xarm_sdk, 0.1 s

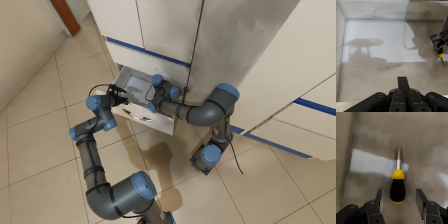R 513 -426 108, -14 -3 -99, 82 55 -14, 47. L 648 -202 320, 12 -58 -81, -95 -29 7, 0. Camera 81 4 1301, 27 -30 -91, -74 -67 0
right.set_servo_cartesian([512.9, -426.3, 108.2, -172.2, -3.2, 123.6])
right.set_gripper_position(453)
left.set_servo_cartesian([647.8, -201.6, 320.4, 175.0, -35.9, -70.2])
left.set_gripper_position(0)

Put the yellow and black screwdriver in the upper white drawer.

right.set_servo_cartesian([512.7, -426.2, 102.0, -172.5, -3.5, 123.6])
right.set_gripper_position(449)
left.set_servo_cartesian([647.0, -196.6, 323.1, 175.2, -35.9, -70.2])
